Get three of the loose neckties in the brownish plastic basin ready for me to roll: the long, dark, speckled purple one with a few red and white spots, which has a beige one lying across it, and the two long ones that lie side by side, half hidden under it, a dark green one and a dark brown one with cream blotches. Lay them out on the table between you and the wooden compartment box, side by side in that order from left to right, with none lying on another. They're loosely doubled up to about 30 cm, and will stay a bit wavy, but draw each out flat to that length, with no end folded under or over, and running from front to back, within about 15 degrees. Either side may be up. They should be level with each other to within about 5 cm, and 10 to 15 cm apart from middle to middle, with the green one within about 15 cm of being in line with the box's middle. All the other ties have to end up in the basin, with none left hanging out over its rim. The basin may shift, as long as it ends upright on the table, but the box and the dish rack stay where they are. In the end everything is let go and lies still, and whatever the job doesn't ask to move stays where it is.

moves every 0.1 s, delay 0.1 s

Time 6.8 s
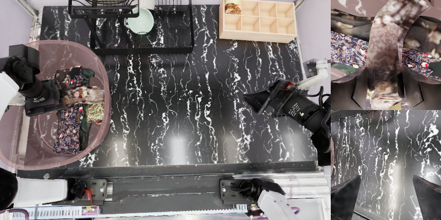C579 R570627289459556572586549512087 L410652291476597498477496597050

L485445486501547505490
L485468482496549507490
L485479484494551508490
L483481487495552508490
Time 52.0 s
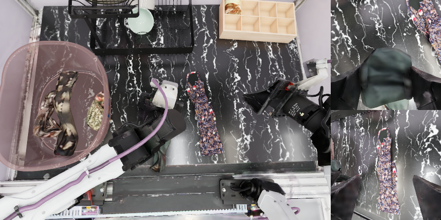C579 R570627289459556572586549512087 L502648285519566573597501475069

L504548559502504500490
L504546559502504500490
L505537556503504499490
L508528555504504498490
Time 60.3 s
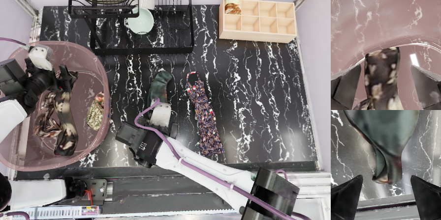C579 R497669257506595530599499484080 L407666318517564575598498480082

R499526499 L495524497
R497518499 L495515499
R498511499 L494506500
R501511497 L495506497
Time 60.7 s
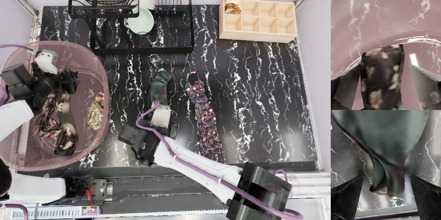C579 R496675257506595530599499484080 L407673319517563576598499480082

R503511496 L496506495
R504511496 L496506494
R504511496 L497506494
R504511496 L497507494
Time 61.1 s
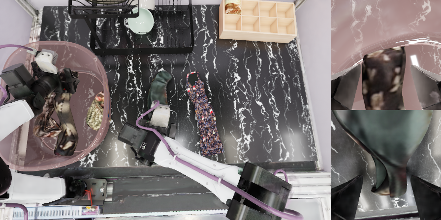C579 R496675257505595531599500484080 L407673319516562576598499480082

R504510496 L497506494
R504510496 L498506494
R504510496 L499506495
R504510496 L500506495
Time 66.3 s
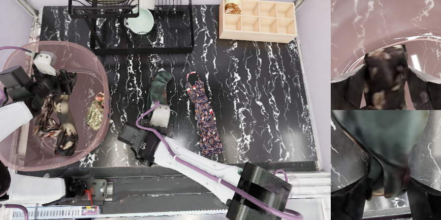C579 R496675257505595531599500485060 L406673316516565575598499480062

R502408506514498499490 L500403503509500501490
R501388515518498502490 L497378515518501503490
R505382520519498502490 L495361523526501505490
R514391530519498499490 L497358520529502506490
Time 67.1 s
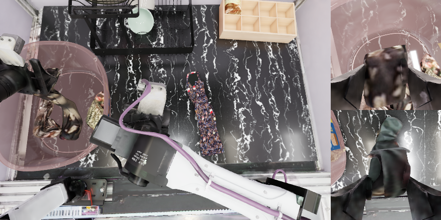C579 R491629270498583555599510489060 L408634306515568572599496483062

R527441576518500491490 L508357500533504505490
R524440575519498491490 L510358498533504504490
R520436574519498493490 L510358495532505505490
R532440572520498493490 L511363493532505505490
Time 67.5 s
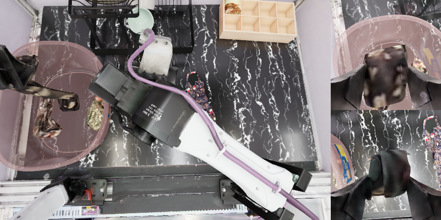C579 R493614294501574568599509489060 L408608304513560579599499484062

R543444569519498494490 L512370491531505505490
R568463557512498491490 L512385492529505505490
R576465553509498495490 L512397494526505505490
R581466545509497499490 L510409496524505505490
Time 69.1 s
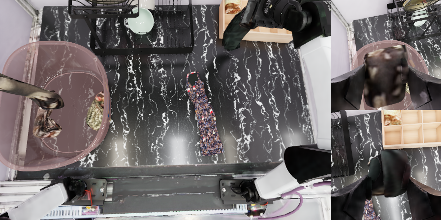C579 R569613346504566575599505490060 L413567297515544589598502482062

R509486516509495500490 L497468509515501506490
R504479511510496500490 L494480512510500505490
R502474510510496500490 L492488513507499504490
R501474508510497500490 L493492512505499503490
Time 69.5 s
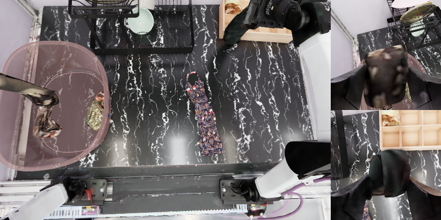C579 R571617349502566575600506493060 L414559296516534593598507480062

R501475507509497500490 L493496511504499502490
R502475506509497500490 L495500508
R502475506508498500490 L496503505
R502476505508498501490 L498506503
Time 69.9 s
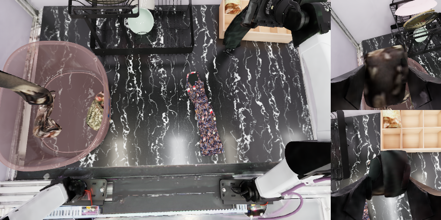C579 R571616350501565576600506494060 L413556298515529595598511481062

R502478503507499501490 L499508501497499499490
R501479502506499501490 L499507500497499499490
R500482500505499500490 L499505500
R499484498503500500490 L500504499
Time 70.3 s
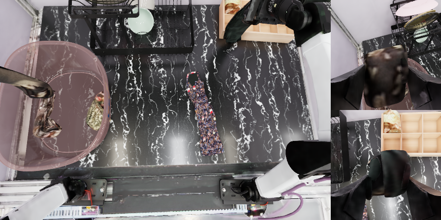C579 R572615351499562578600507496060 L413557299515529595598511481062

R499486498 L500504499
R499489498 L500503498
R499497497 L500503498
R499505497 L500502498
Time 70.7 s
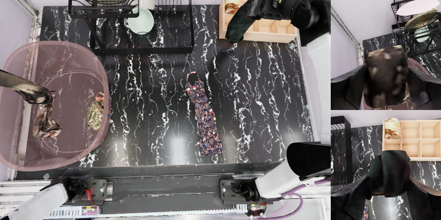C579 R572609351499558581600507496060 L412557299514530594598511482062

R499508497
R499509498
R499508498
R499508499 L501498500
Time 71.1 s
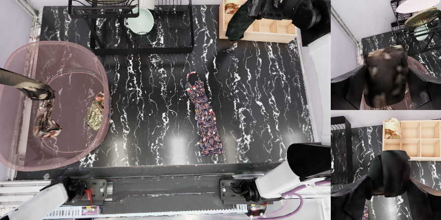C579 R572609351499559581600507496060 L412559299514532594598509482062

R500506500 L501497500
R500505501 L501497500
R501505501 L500497499
R500504501 L500497500
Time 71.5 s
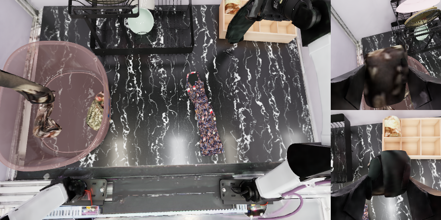C579 R572610350499559580600507496060 L412559299514532594598509482062

R500504502 L500497500
R500504501 L500497500
R501504501 L500497500
R500504501 L500497500
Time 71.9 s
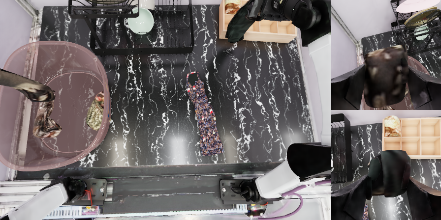C579 R572610350499559580600507496060 L412559299514532594598509482062

R500504501 L500497500
R500504501 L500497500
R501507496 L505498494501501501490
R501510491 L510498489500502501490
R501517476498500500490 L522500474499505501490
R502512462499500500490 L535501459498508500490
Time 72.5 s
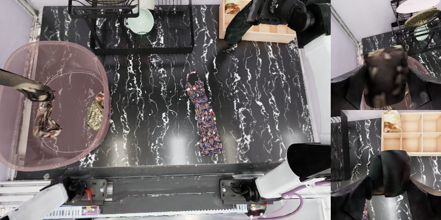C579 R572616349499564577600506496060 L413558298514531594598510482062

R502506447502500500490 L551504440497512500490
R502508438502500500490 L560508429495514500490
R502517435499500500490 L564514425493516500490
R503525436496500500490 L561518426491515500490
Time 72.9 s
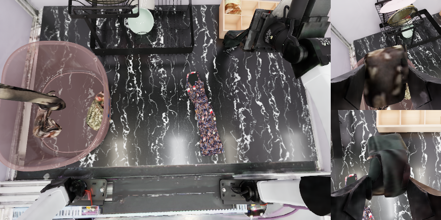C579 R573625331500569572600505496060 L428554282524528593595512471062

R503533438492500500490 L557525430488513500490
R503539437489500500490 L553528434486510500490
R502542436487500500490 L548536442486506501490
R501528455491500500490 L520532469488494503490
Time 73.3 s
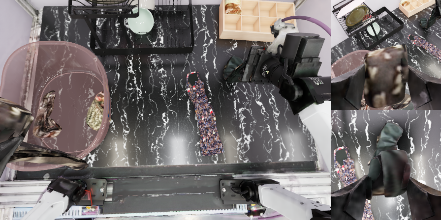C579 R574637310500576564600504495060 L453555255553530579580511441062

R501530452489500500490 L517535477492487504490
R501534447487500500490 L527544479492483504490
R502546432483500500490 L540556480492480505490
R502550424481500500490 L544568491492473507490
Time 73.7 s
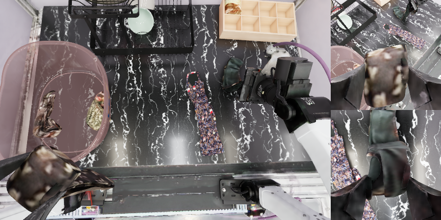C579 R575647296501583556600503494060 L466564241563539567572504431062

R502551424480500500490 L545573498493470508490
R502547429481500500490 L543574501493474505490
R501544433482500500490 L543572499492479501490
R500538441484500500490 L544569498492483499490
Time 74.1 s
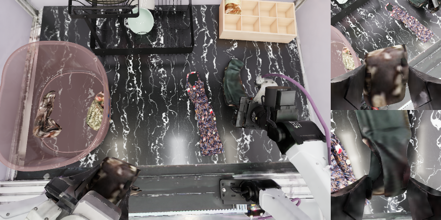C579 R576663273502592540600501493060 L484590237539555574585508449062

R500533446485499500490 L547567497492485497490
R500525453487499500490 L546564500492487498490
R500519458489499500490 L542563501492489499490
R499513465491499500490 L528551514494491499490
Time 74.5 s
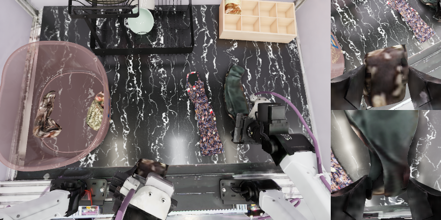C579 R577671262502595531600500493060 L497607236531559574591505458062

R499509471492499500490 L518543525496493499490
R499507477493499500490 L507536537498495500490
R499506481493500500490 L502532542499497501490
R499506483493500500490 L499528544500499502490
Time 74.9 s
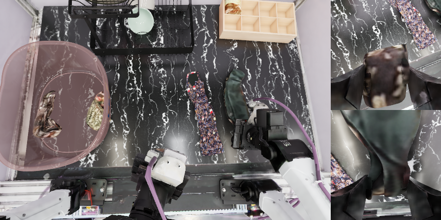C579 R577672258502595530600500493060 L503619244526562574594500467062

R499505483494500500490 L498525543
R500505484494499500490 L498523543501502502490
R500505484494499500490 L498524542502502502490
R500505485494499500490 L498531546502503502490
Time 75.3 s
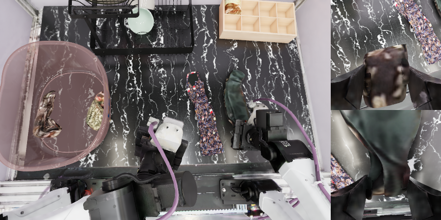C579 R577673257502596528600500493060 L503627259522563574596500471062

R500503490496499500490 L499539551502503502490
R499501494 L500548555501503503490
R499500498 L502552558501503503490
L504553557501504503490
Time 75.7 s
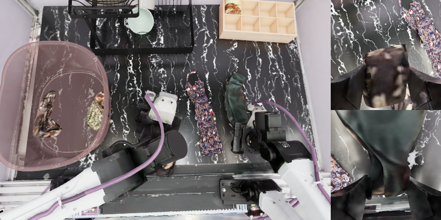C579 R577674253502597524600499493060 L501637275521562575597500474062

L504551557501505502490
L504549557502505501490
L503549557502504501490
L503549556502504500490
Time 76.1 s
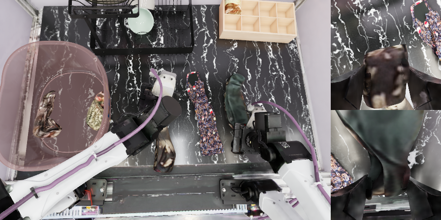C579 R577674253502597524600499494060 L501652294519563575597501475062

L503548556502504500490
L505538553503504499490
L508527552504504498490
L509514545505504498490
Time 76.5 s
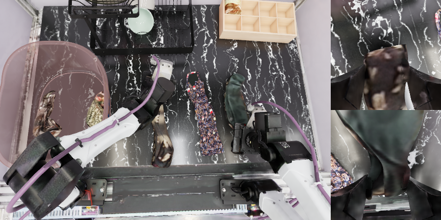C579 R577674253502597524600499494060 L499670310518565574597503475062

L508508539504503498490
L505505528503503499490
L503504520502503500490
L501503510
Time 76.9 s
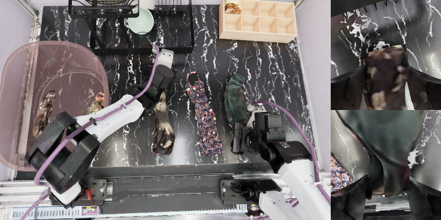C579 R577674253502597524600499494060 L501673322520562576596501474062

L500503504
L500502502
L499502502
L499502502
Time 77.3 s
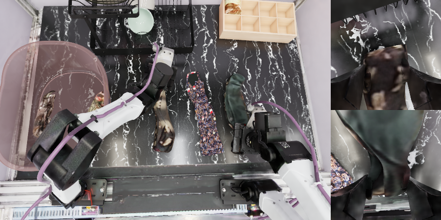C579 R577674253502597524600499494060 L502673323521562576596501473062

L499502502
L499502502
L499502501
hold
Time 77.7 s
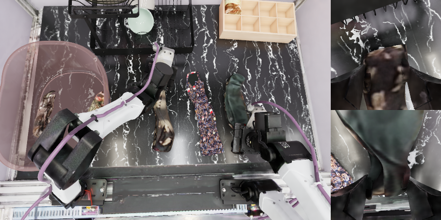C579 R577674253502597524600499494060 L502674323521562576596501472062

hold
hold
hold
R500500501500500500528 L500500500500499500526
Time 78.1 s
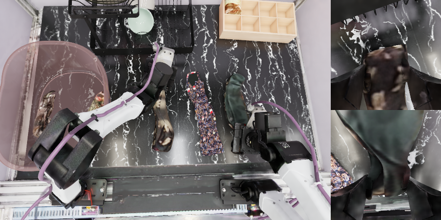C579 R577674253502597524600499494060 L501674323521562576596502471062

R500500501500500500528 L500500500499499500526
R500500501500500500527 L499500500499499500525
hold
L498503497
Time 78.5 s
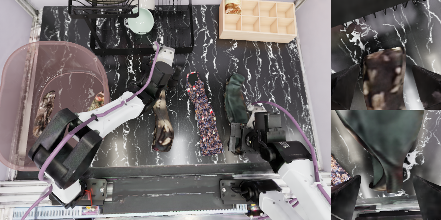C579 R577674253502597525600499494087 L502673324522561576596502471087

L497504497
L497503497
R500494501 L497497496
R500487502 L498491495
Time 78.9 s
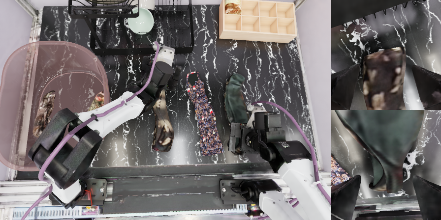C579 R577674253502597524600499494087 L502673324522562576596502471087

R499470505 L498473492498498500500
R498452508501501500500 L499453489
R477447510 L493428484499496499500
R455452506501502500500 L487407482500495499500
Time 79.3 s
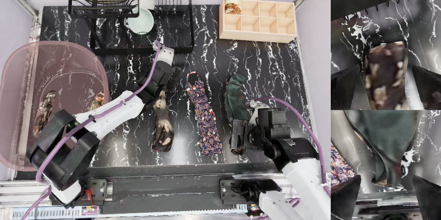C579 R576666257502596527600500494087 L500671322519566573596503473087

R433473499498503500500 L472402479501494498500
R427488497496508499500 L456411473499494500500
R427496500497513498500 L440430468497494502500
R426496505501515498500 L432442467494494503500
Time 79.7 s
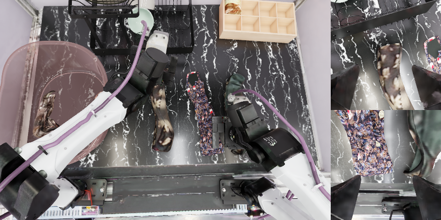C579 R554658258498597525600501504087 L495643318519563576597499476087

R424493511504516499500 L427451468493495504500
R424493513505515500500 L427456466492497503500
R429495512505514499500 L425462467493499503500
R435498510505513499500 L423465469494500503500
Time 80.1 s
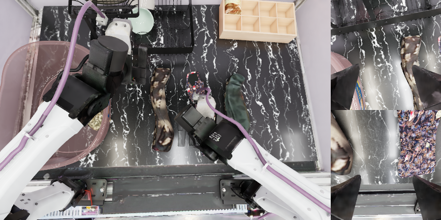C579 R528658259500597525600500499087 L472626311511566575599499486087

R447502504505511498500 L422473473495500503500
R456505500504510498500 L422481475495501502500
R468506499503509498500 L429490478495503502500
R475505499503508497500 L435495480495505501500
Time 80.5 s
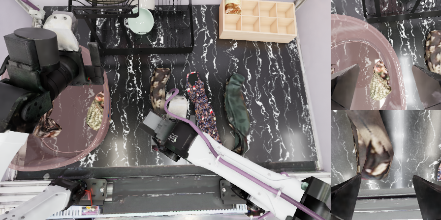C579 R507662259501596527600501494087 L442617306503569573600500496087

R485502502503507498500 L448498482496506501500
R491499502504506497500 L457499484496507501500
R498496503503505497500 L470498486498508501500
R501495504503504497500 L477495488499508500500
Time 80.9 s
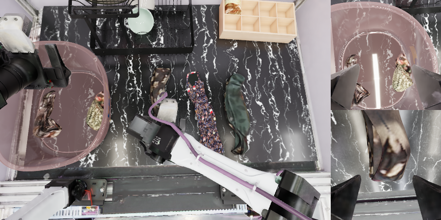C579 R502664258501596527600501491087 L424617302501572569600500499087

R503495504503503497500 L487493492501508500500
R505495503503503497500 L493491494501507500500
R506495503503503497500 L501491496502506500500
R506495503503503497500 L504492497502506500500
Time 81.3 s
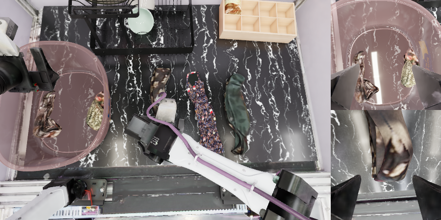C579 R501664258502596528600501490087 L418617300502573568600500497087

R505495503502502497500 L505494498502505500500
R503496502 L505494498502504499500
R501497501 L504494498502504499500
L504494498502503499500
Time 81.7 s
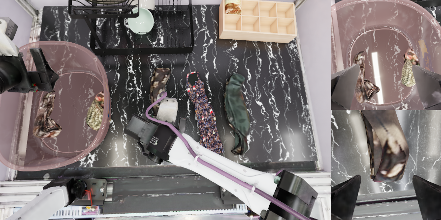C579 R502662259504595529599499488087 L418617300504573568600500495087

L504495498502503500500
L503495498
L502495498
L501497499
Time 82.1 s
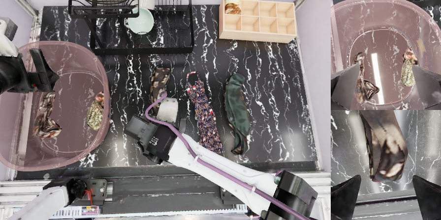C579 R503662259505595530599498488087 L418616300505572569600500492087

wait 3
R500506499
R500512499
R500523498
R501533498
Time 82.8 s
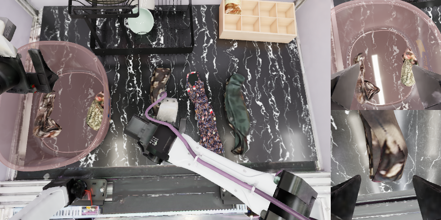C579 R503663259505595529599498488087 L419615300506572569600500492087

R501537498
R498535500
R496525501501500503500
R495518502501500503500
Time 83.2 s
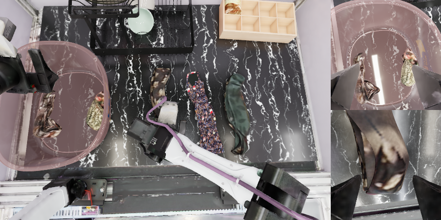C579 R504673258507596528599496488087 L419615300506572569600500492087

R496511501501500503500
R497507500
R499506499
R500506499
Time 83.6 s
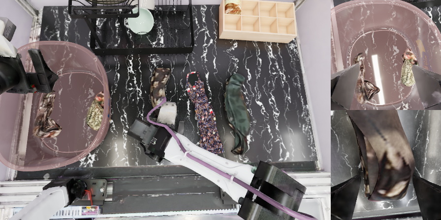C579 R503675259505595529599498488087 L419615300506572569600500492087

R501506498
R502506498
R502505498
R502504498
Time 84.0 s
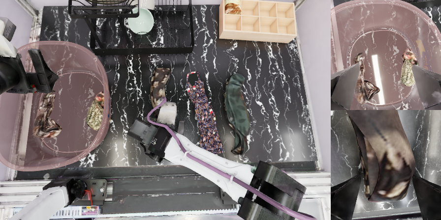C579 R503675259505595529599498488087 L419615300506572569600500492087

R502504498
R502504498
R502504498
R502504498
R502504498
R502504498500500500460
R502504498500500500460
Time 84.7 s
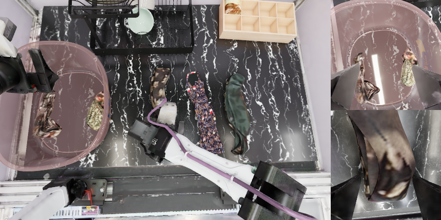C579 R502675259504595530599500488077 L419616300506572569600500492087

R503503498499500499460
R505503497499500499460
R505503498499500499460
R504503498499500499460
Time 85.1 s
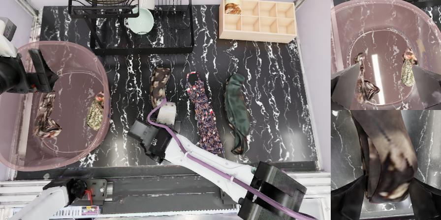C579 R502675259503595531599500489067 L419616300506572569600500492087

R504503498
R504504498
R504504498
R504504498
R504503498
R505504497
R505504497
R504504498
R505504497
R505504497
R505503497
R505504497
R505504497
R505497498499501498490
R505490498500501498490
R504470500504501498490
R504451502507502498490
R503423505511502499490
